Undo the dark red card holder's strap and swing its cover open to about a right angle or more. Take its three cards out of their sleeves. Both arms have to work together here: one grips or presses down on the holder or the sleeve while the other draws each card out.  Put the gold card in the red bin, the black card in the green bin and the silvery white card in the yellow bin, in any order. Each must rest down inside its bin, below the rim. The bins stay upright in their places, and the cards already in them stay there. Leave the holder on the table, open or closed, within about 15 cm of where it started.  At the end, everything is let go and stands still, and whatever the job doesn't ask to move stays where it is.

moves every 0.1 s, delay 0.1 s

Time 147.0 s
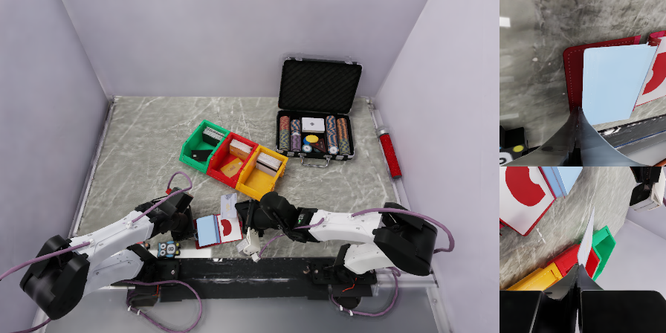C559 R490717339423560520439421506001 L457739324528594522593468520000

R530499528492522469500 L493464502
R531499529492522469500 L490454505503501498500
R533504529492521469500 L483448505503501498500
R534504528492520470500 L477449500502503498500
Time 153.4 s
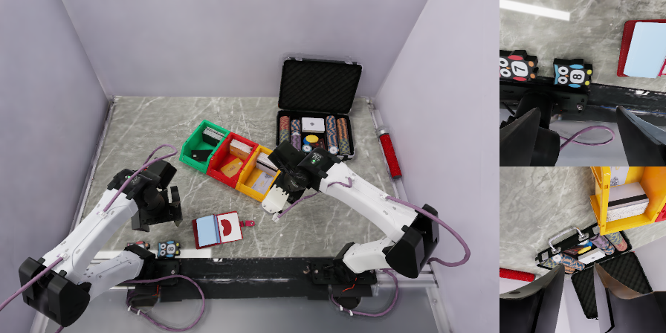C559 R534697354493596529419478554034 L437710324495599515598502520083

R521498489
R518497490
R515498491
R514499491
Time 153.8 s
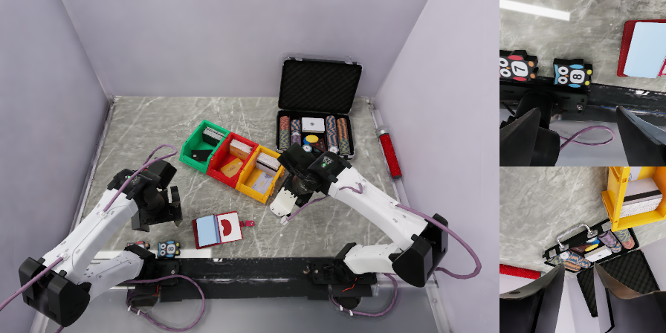C559 R540697352494596529419478554034 L437710324495599515598502520083

R513499491
R512499491
R511499492
R509499493
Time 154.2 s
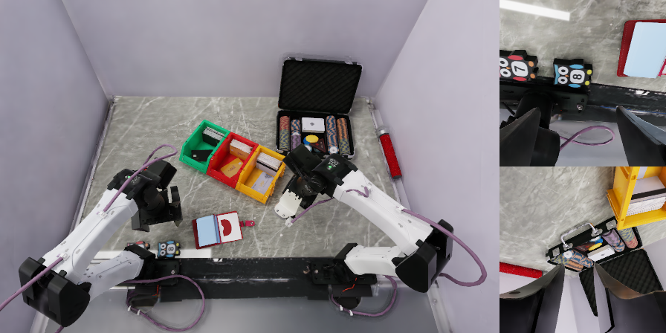C559 R542697351494596529418479554034 L437710324495599515598502520083

R507499494
R505499495
R504500495
R504500495
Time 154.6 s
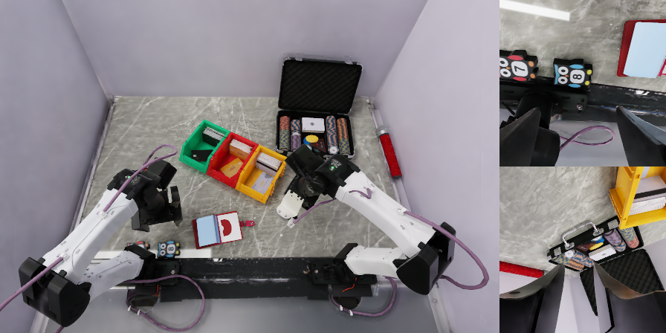C559 R543697350494596529418479553034 L437710324495599515598502520083

R504500495
R504499496
R503499497
R501500498
hold
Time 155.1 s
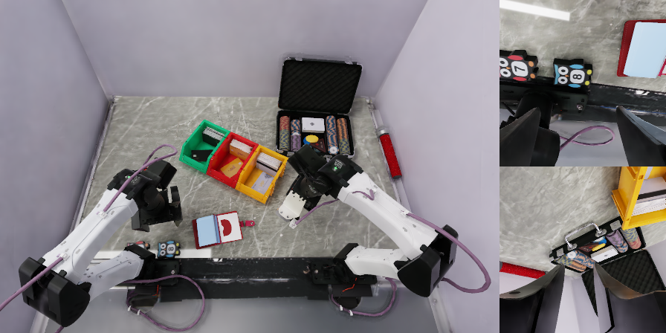C559 R544697349493596527418479554034 L437710324495599515598502520083

hold
hold
hold
hold
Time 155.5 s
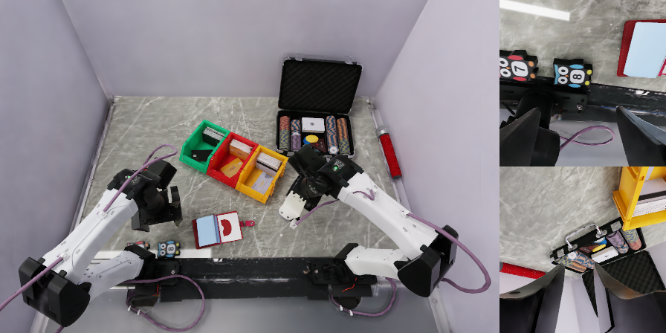C559 R544697349493596527418479554034 L437710324495599515598502520083

hold
hold
hold
hold
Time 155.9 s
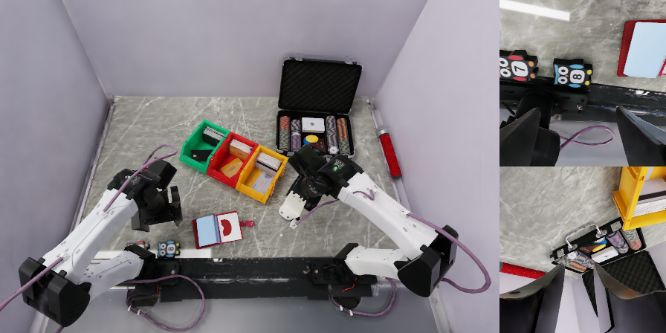C559 R544697349493596527418479554034 L437710324495599515598502520083

hold
hold
hold
hold
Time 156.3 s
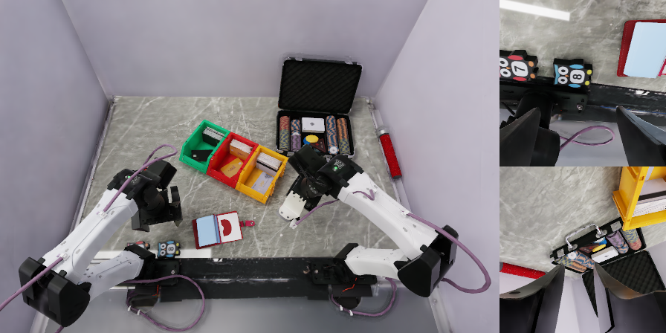C559 R544697349493596527418479554034 L437710324495599515598502520083

done
